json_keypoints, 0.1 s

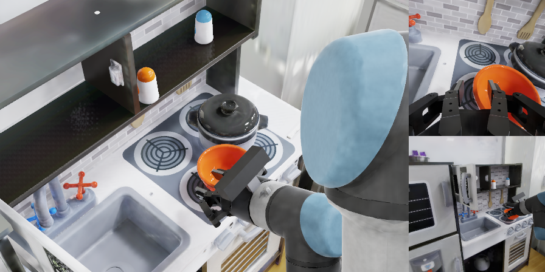R 531 -169 56, 83 -16 -54, -6 -98 20, 36. Camera 197 260 782, 43 -52 -74, -77 -63 0
{"arm": {"points": [431.5, -150.0, 120.6, 532.1, -141.8, 50.0, 529.0, -196.4, 61.2]}}

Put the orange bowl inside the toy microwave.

{"arm": {"points": [436.0, -151.4, 115.3, 536.9, -143.3, 45.1, 533.6, -197.8, 56.2]}}
